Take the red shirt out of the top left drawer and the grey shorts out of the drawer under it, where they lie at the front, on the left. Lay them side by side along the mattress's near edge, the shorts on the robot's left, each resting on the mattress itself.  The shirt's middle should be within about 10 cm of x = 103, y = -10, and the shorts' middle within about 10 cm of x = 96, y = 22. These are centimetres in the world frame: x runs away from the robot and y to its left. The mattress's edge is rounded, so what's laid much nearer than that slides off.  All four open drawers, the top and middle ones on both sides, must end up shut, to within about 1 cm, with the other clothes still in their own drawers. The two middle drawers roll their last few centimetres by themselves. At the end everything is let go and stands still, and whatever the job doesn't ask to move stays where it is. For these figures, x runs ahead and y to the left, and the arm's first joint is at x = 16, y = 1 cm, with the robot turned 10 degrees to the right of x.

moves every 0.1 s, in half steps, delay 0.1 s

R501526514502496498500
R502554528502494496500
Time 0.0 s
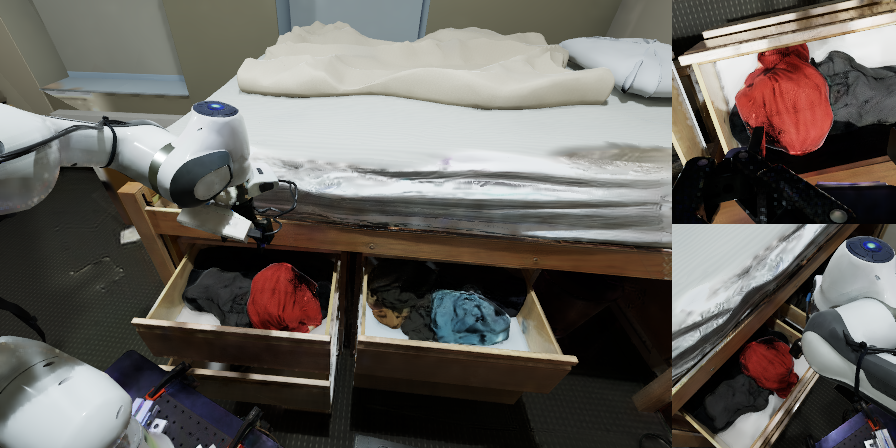C540 R443632391491599510405489528088e396531283

R503578542504490494500
R504592548504488494500
R506596552503486492500
R506594552504486494500
R506592554504486494500
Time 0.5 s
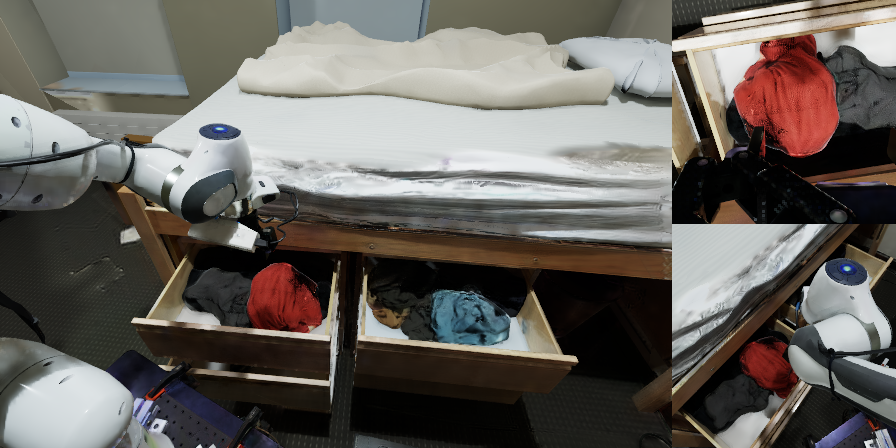C540 R444647398495599511403493522088e400530293

R504592554506486494500
R504590556506486494500
R504592556506486494500
R505590558506488494500
R507590560506488496500
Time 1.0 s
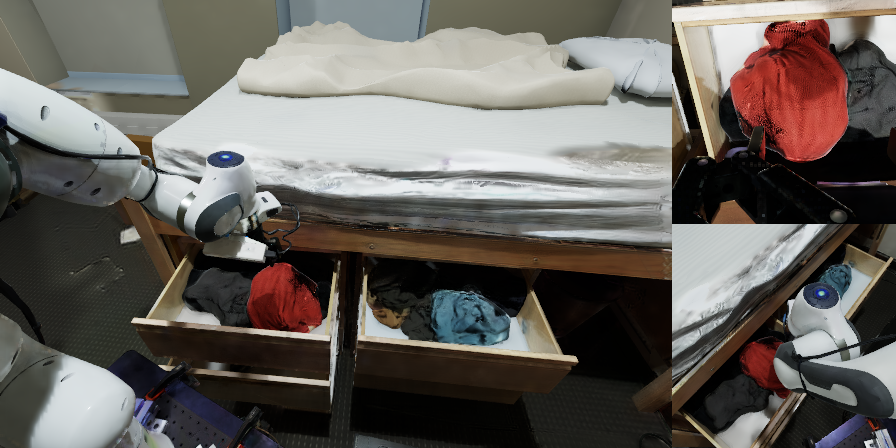C540 R444664406499599513401497514088e405531310

R509590561506488496500
R509590563506486494500
R511592563506486494500
R509592563506486494500
R509592563506488494500
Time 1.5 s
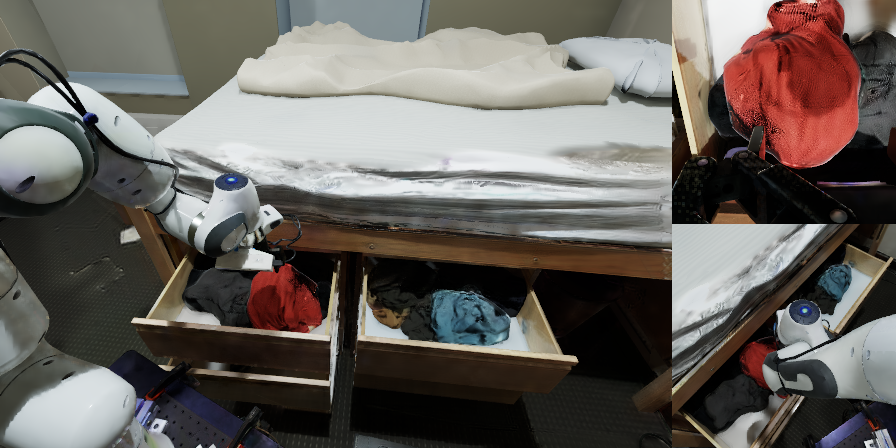C540 R444680415502599515400501507088e410536328

R511592563505488492500
R513588561506488494500
R512580555506490494500
R512568549506492496500
R513556543506492496500
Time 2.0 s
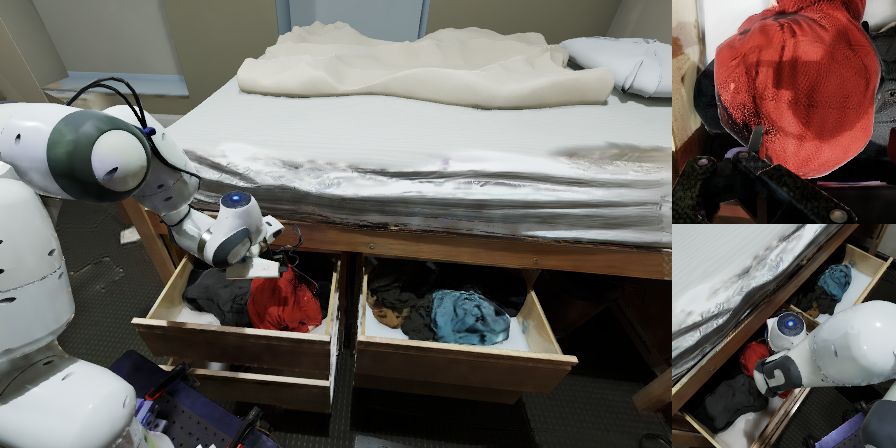C540 R444695423505599517400505500088e413545344

R513544537504494496500
R512532531504494498500
R510524527504496498500
R508520525504496498500
R508518521504496498500
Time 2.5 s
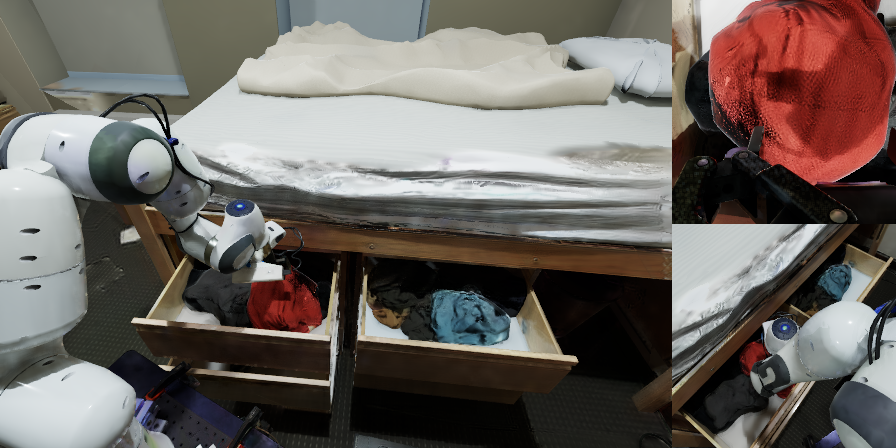C540 R445701426506598517400506497088e415550350

R508518521504496498500
R508518519504496498500
R508516519504496498500
R507510515
R507506513
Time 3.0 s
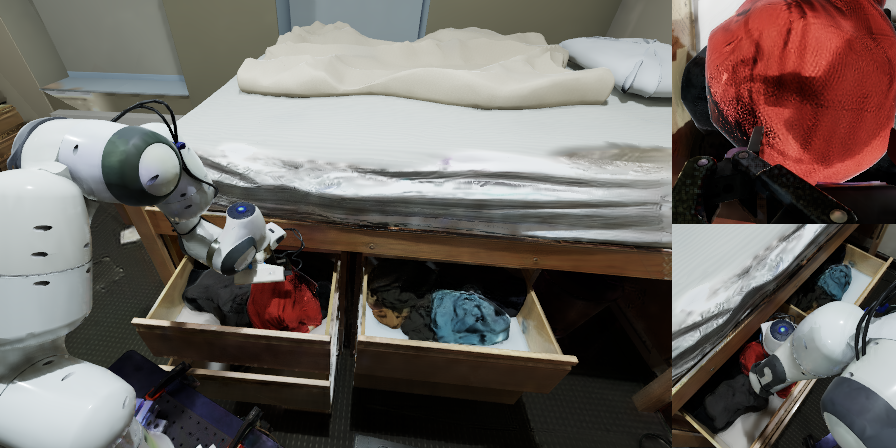C540 R445705428506598517400507496088e416552353

R507502511
R507500509
R507498509
R507498509
R505500508
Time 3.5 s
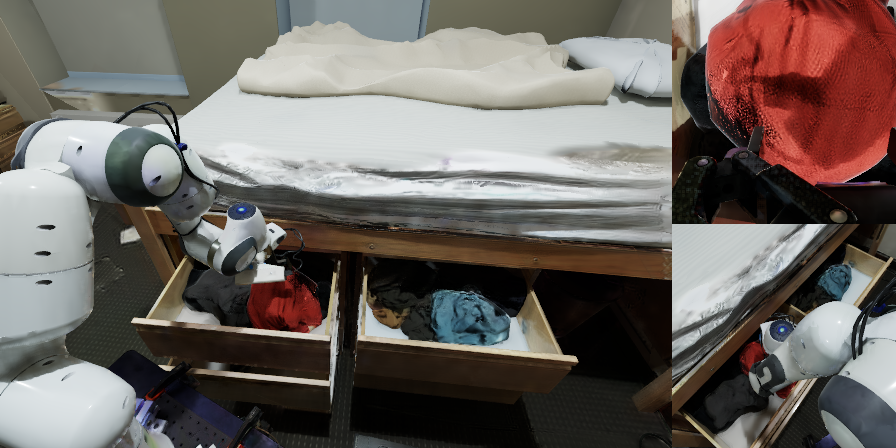C540 R446705429507598518400508495088e416553354

R504500504
hold
hold
hold
hold
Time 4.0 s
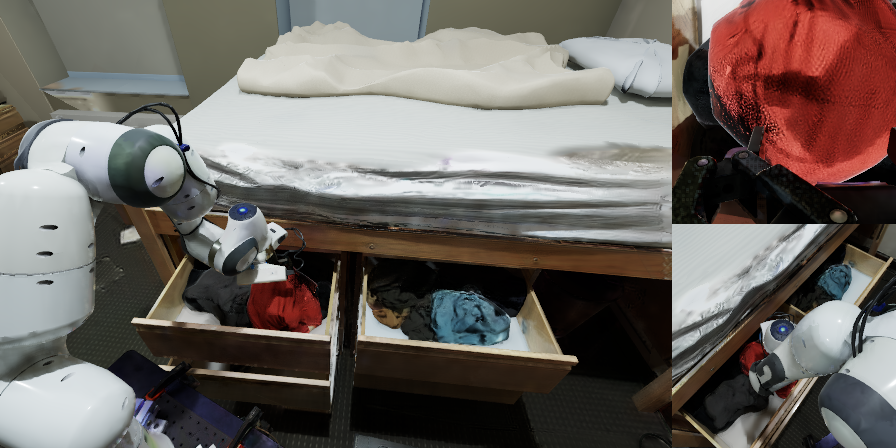C540 R446705430507598519400508495088e418554354

hold
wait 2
R503518512503502516500
R506536524506504532500
R512554531508506546500
R523564536508506554500
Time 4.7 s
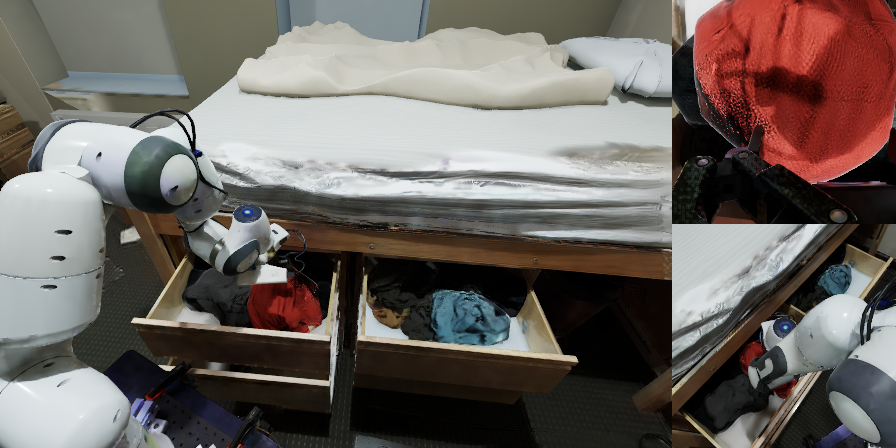C540 R445708432497597522400497497088e427557352

R521570538508506556500
R512570545508506554500
R499568538505504540500
R488564531504502526500
R482558522501498514500
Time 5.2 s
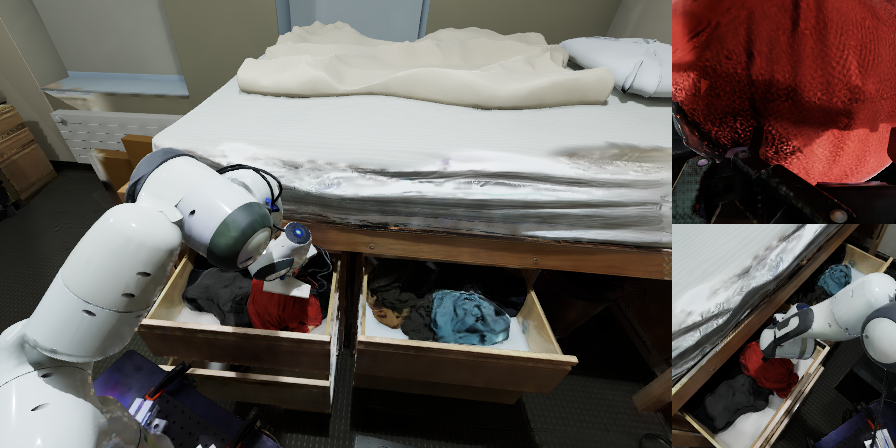C540 R451719436472592528404471500088e450570348

R477550514499498510500
R483534507498498506500
R488522503
R490518501
R492516499
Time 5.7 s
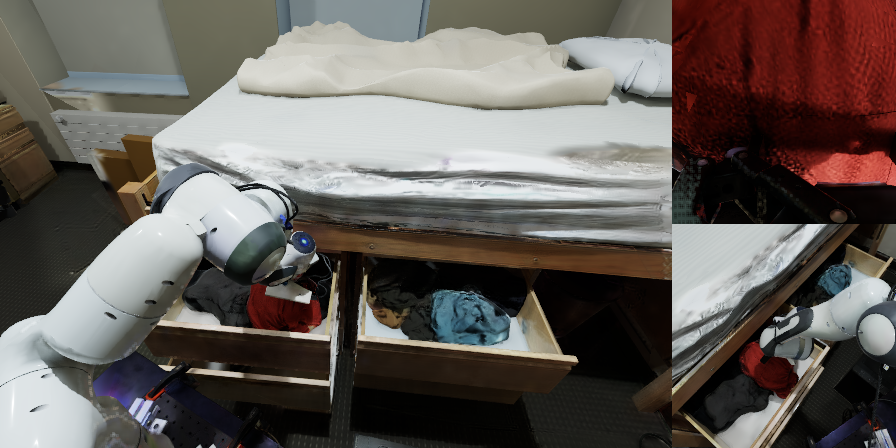C540 R449724438469591529405468500088e454577349

R492516499
R492516499496498502483
R492518499496498502483
R492520499496498502468
R494526494496498502479
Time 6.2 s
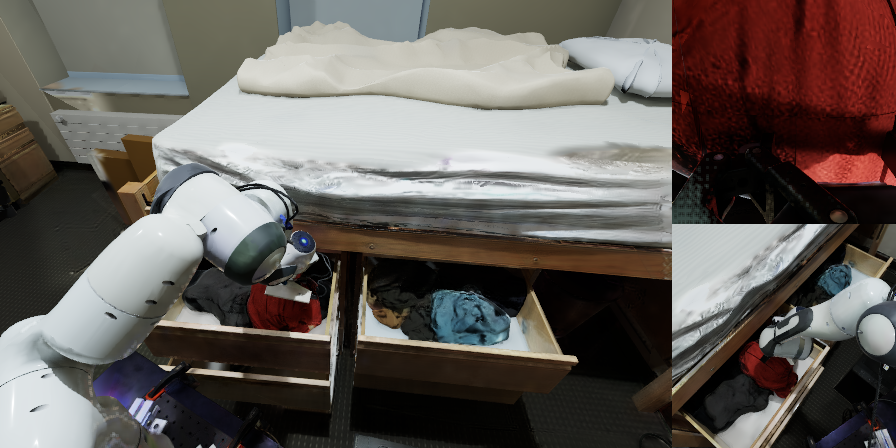C540 R449724439469591529405468500073e454577349

R497526492496498500483
R499524490496498500490
R499530492497498490500
R500536494498498478500
R502540496501500468500
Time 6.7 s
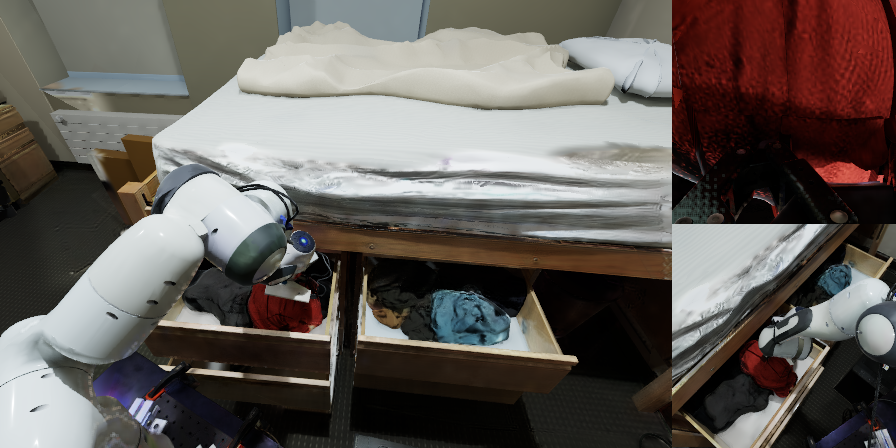C540 R449724440470591530405469499054e453578350

R502544494501500462500
R501540488500500470500
R501540484498502472500
R501540484498504474500
R499536482496504480460
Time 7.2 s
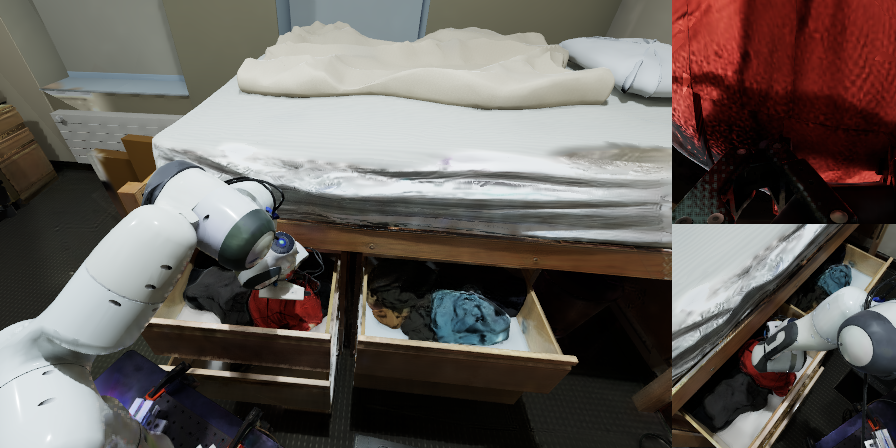C540 R449727442489593534401489498054e447578356

R497532482495504488460
R496530480494502494460
R498530476494502498460
R498530476492502499460
R498530476492502499460
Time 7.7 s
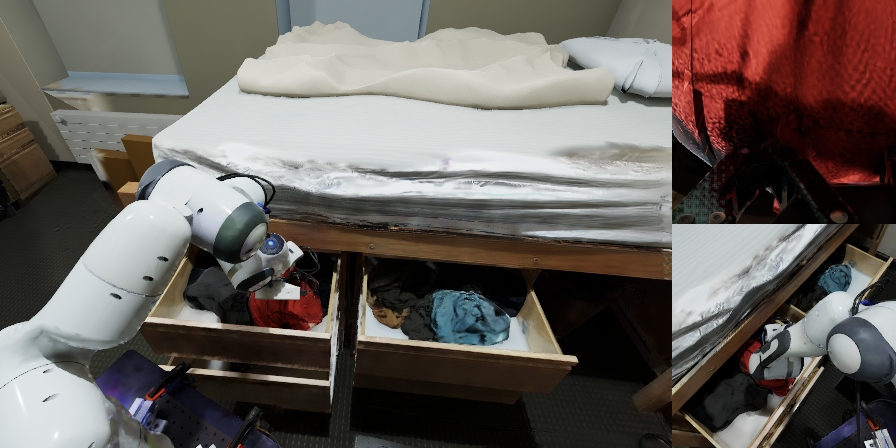C540 R449727443494593535400494498051e443578359

R498530476492502499490
R498530476492502499490
R498530476492502499490
R498530476492502501490
R498530476492502501490
R498530476492502501490
R498530476492502501490
R498530476492502501490
R498530476492502501490
R498530476492502501490
R498530476492502501490
R498530476492502501490
R498510478492502501490
R498488480492502501490
R498470478492502499490
R498450476492502499490
R497430456490502497490
R495412436487502493490
R494390402485504489490
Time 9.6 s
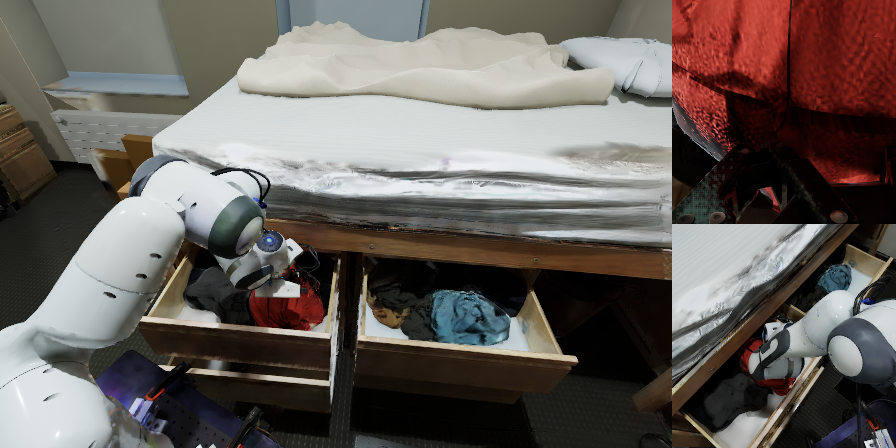C540 R451722441497594535400497498051e440573357

R492374376483504485490
R490394394485504489490
R489382390485506489490
R491372386485506489490
R494348392487510489490
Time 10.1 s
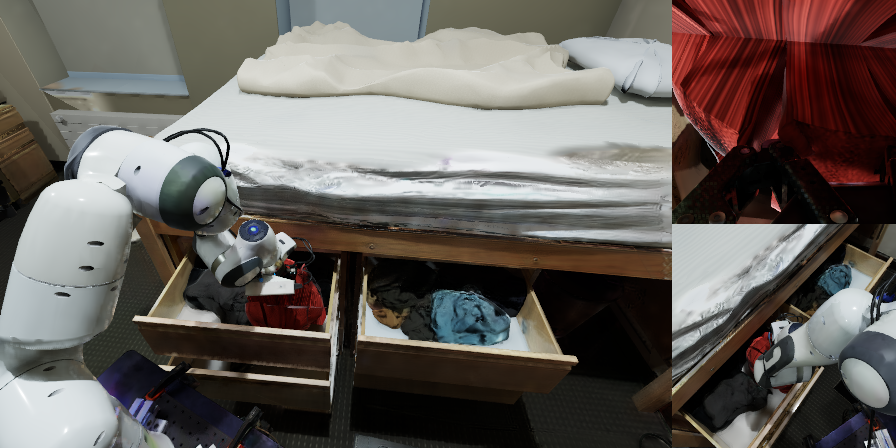C540 R452708428505595529400505499050e430557351

R490372419492508495490
R486360421494510496490
R495346434498514500490
R498326446500516502490
R487360461502512504490
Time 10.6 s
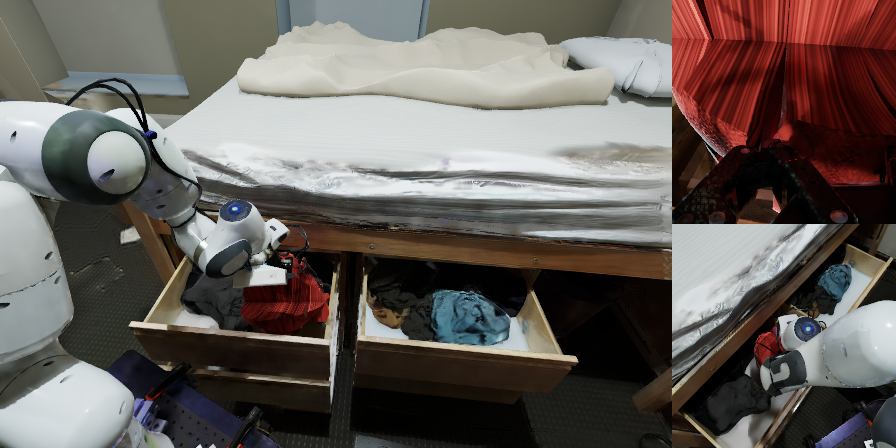C540 R454684418512596525401512504050e413540335

R479356464504514506490
R477354464502514506490
R481386467500512506490
R484418471500508504490
R486456473500506504490
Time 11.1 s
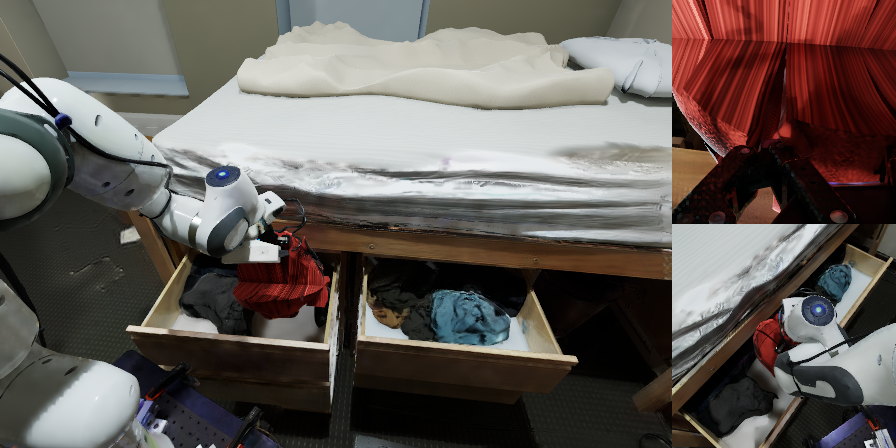C540 R453662416512595527401510509050e408532317

R486482475
R488492479
R491490483
R491488487
R493486491
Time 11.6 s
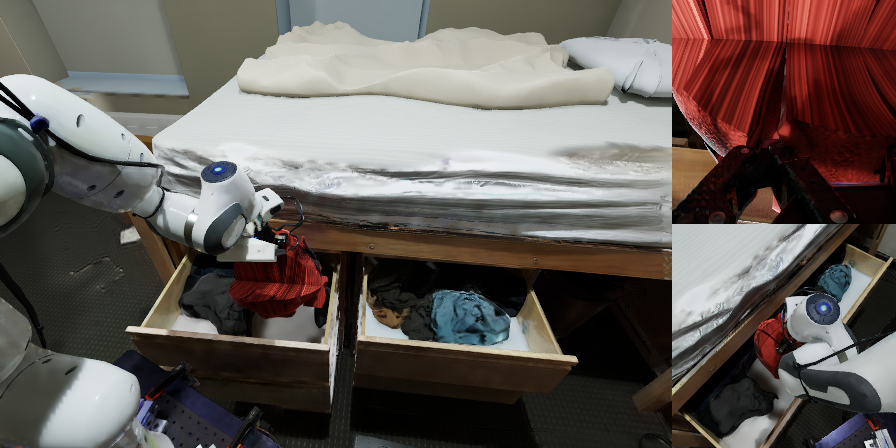C540 R452661414512596527401509511051e407531312

R496488494
R498494498
hold
hold
R502504502
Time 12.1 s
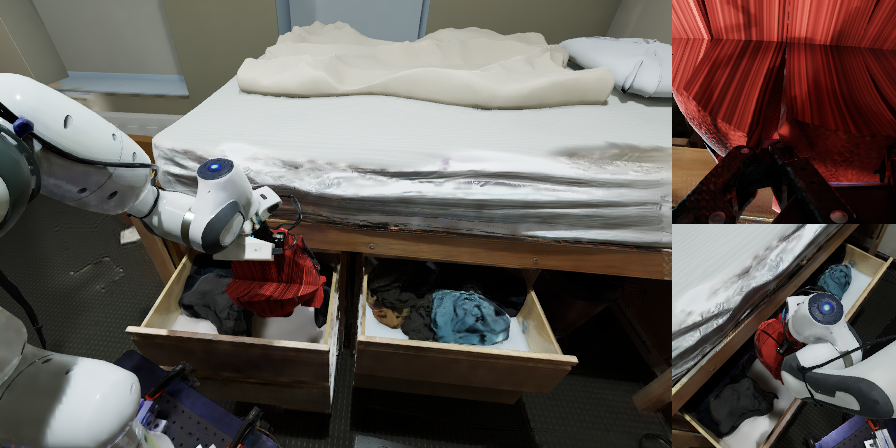C540 R451659413512596527401509511051e407530309

R502504502
R502504504
R502504504
R502504504
R502504504
R502504504
R502502504
R502502504
R502500504
R502498506
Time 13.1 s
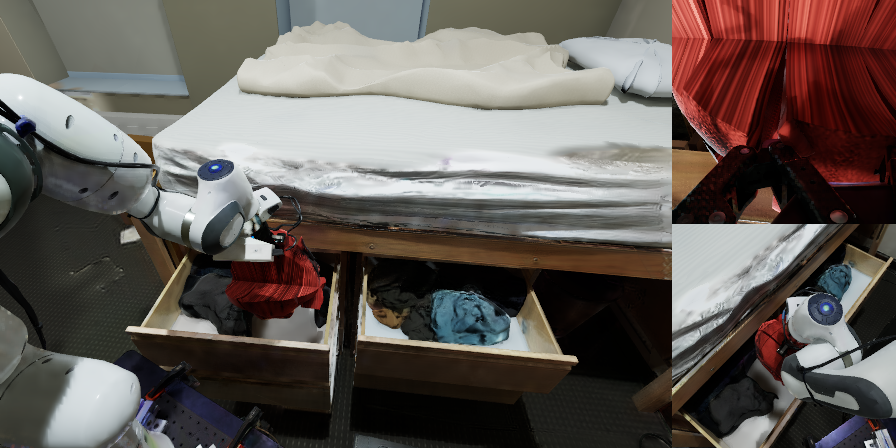C540 R451660412512596526401509511051e407530309

R502498506
R502498504
hold
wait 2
R502464502
R504428502502500498490
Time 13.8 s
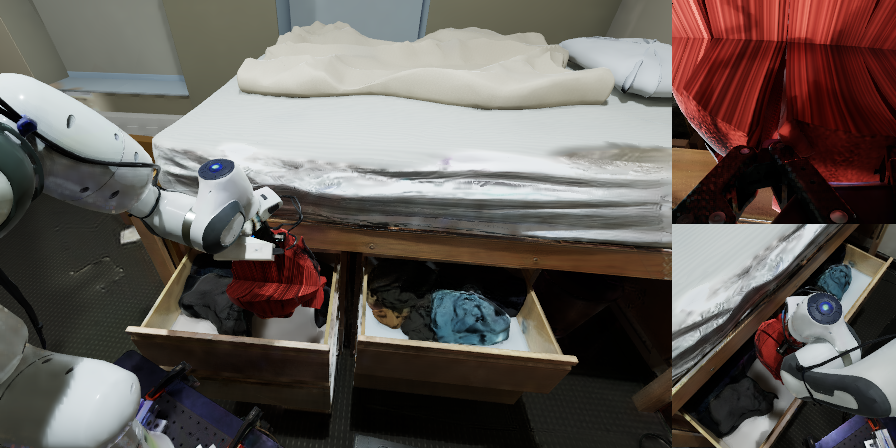C540 R452659413512596527401509511050e407530307

R506380498
R505344490504502498490
R505322484
R504316478506502500490
R502320476504502498490
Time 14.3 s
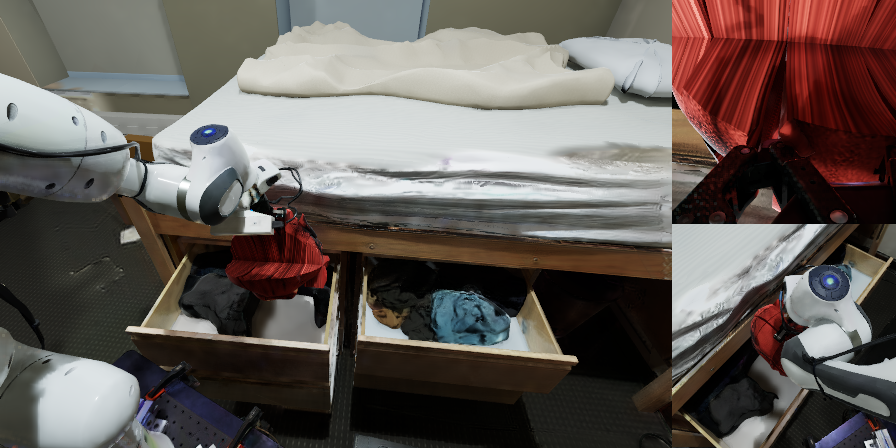C540 R454635416514595529401511511050e404530296

R502326478504502498490
R505332484504500498490
R507334487504500496490
R509336493504500496490
R512336495504500496490
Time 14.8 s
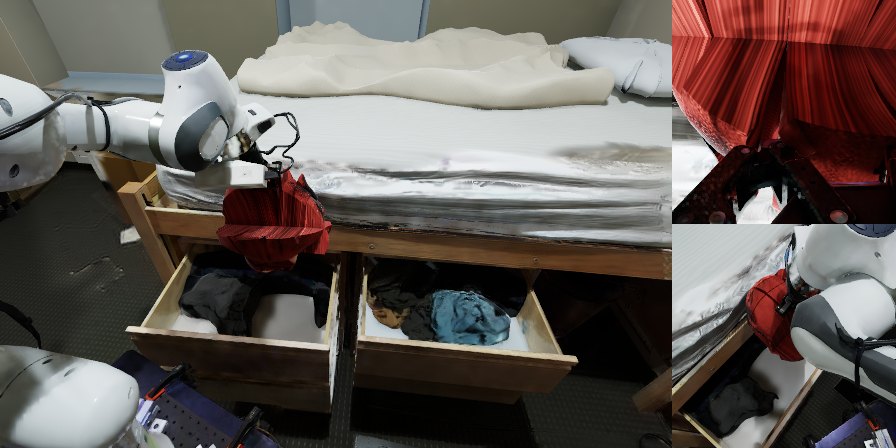C540 R456603415515593534401512512050e401531282

R512338499504500496490
R512338501504500494490
R512338503504500494490
R512338505504498494490
R515338509504498494490
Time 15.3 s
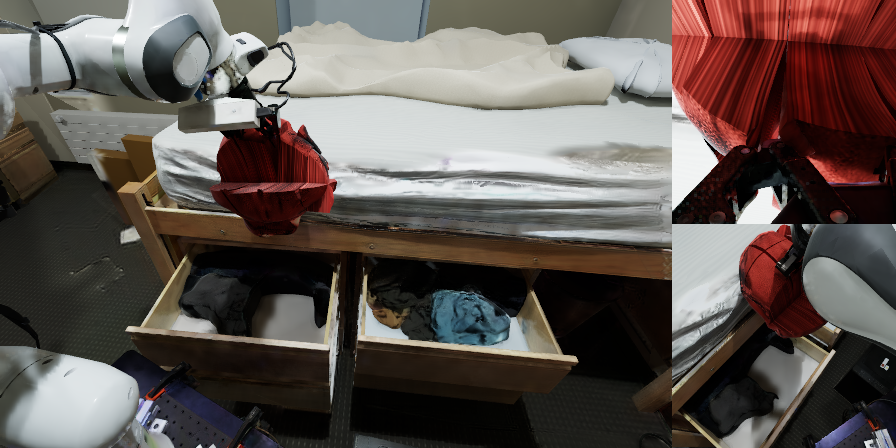C540 R458575416519590538402514514050e400532279

R515338515504498496490
R520342530504496494490
R524346546506496494490
R530356574508494493490
R534366596509494493490
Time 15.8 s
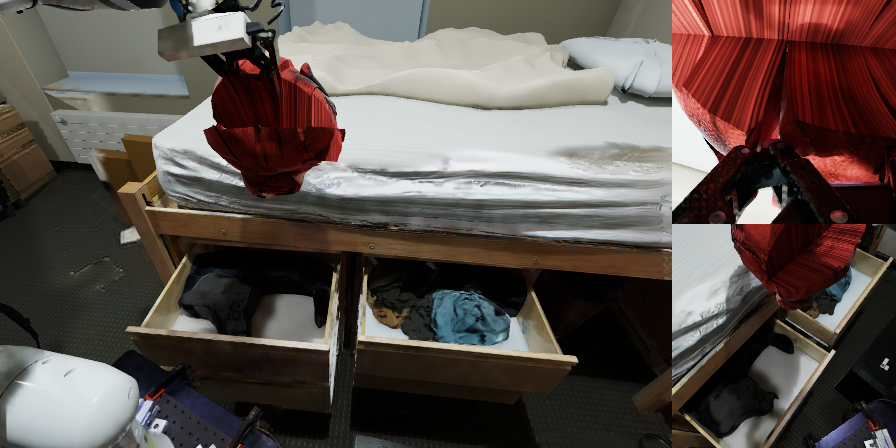C540 R463541418525586545403518518050e401531286

R535398608510492495490
R535426612510492495490
R535448610510492497490
R533464610510492497490
R533472612514490495490
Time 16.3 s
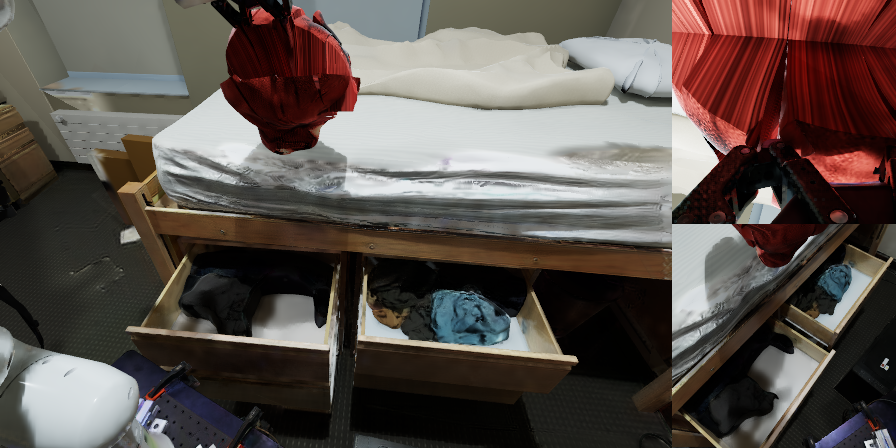C540 R469528432528582550404521520050e405530301

R535476614516490495490
R537482615516490495490
R537486615516492495490
R539488617517492493490
R539492617517492493490
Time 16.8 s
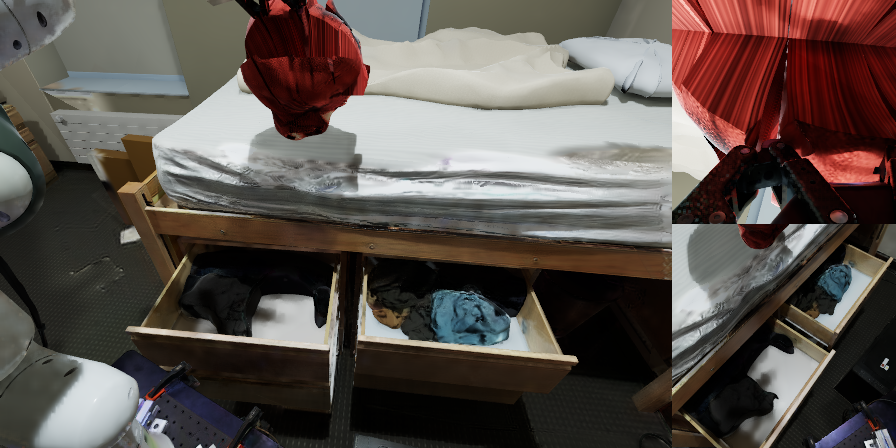C540 R475526451530577557405522521050e409532317

R539496615517492493490
R539498613515492493490
R539514607516492495490
R536528603514492495490
R536538599514492495490
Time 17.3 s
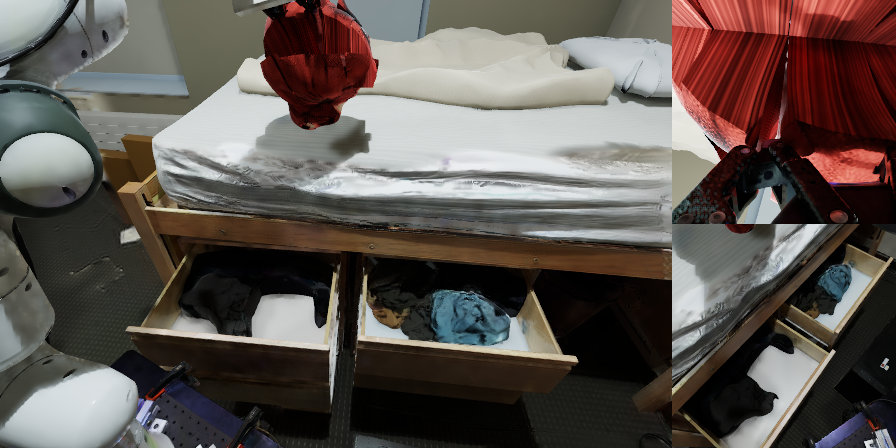C540 R481528467532572562405524522050e412536329

R531552590512494495490
R526560580510494495490
R522566573510492497490
R519570567508492499490
R519574559508492499490
